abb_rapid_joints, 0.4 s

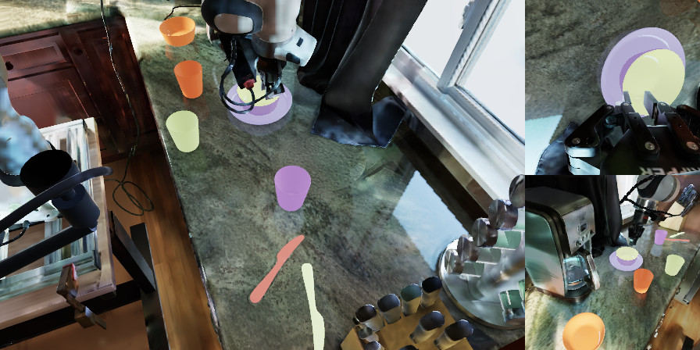R joints 4 12 -10 -118 23 130 -21, 583 -6 94, 3 26 -96, -1 97 26, 27. Camera 337 -672 679, 20 57 -80, 94 -34 -1
MoveAbsJ [4.4,11.8,-10.4,-118.4,22.7,129.6,-21.4], vmax, fine, tool0;
g_MoveTo 26.8;

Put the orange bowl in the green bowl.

MoveAbsJ [7.9,1.1,-7.9,-127.2,18.7,128.6,-10.9], vmax, fine, tool0;
g_MoveTo 26.6;
